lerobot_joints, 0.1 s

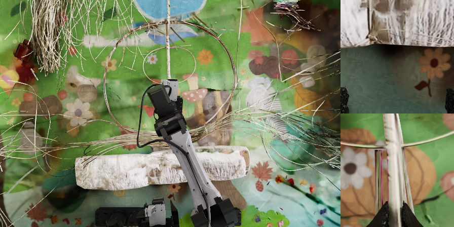R joints 26 136 111 -43 11 25, 504 -4 33, 40 -3 -92, -4 -100 1, 12. L joints -78 71 47 -64 -20 -84, 95 36 95, 34 5 -94, 10 -99 -1, 94. Camera 447 -6 722, -1 0 -100, 0 -100 0
{"right_j1.pos": 25.5, "right_j2.pos": 136.3, "right_j3.pos": 110.7, "right_j4.pos": -43.2, "right_j5.pos": 11.3, "right_j6.pos": 25.1, "right_grip.pos": 13, "left_j1.pos": -78.2, "left_j2.pos": 71.0, "left_j3.pos": 46.8, "left_j4.pos": -64.2, "left_j5.pos": -19.7, "left_j6.pos": -84.4, "left_grip.pos": 100}

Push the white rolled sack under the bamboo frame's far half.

{"right_j1.pos": 25.2, "right_j2.pos": 134.3, "right_j3.pos": 111.4, "right_j4.pos": -44.8, "right_j5.pos": 10.9, "right_j6.pos": 24.8, "right_grip.pos": 0, "left_j1.pos": -78.2, "left_j2.pos": 71.0, "left_j3.pos": 46.8, "left_j4.pos": -64.2, "left_j5.pos": -19.7, "left_j6.pos": -84.4, "left_grip.pos": 100}
